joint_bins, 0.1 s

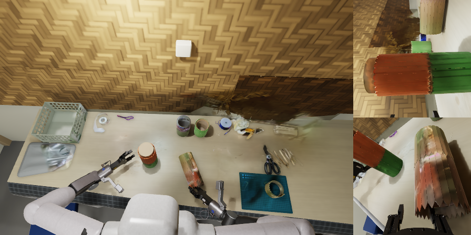R joints 56 83 -137 -121 95 -38 14, 231 -157 79, 62 67 -41, 24 -66 -71, 45. L joints -44 68 102 -82 39 -15 58, 405 219 135, 64 -77 0, 0 0 -100, 70. Camera 52 -47 1259, 48 0 -88, 3 -100 2

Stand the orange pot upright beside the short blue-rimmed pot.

114 128 146 129 127 132 127 166 128 128 128 128 128 128 128 254
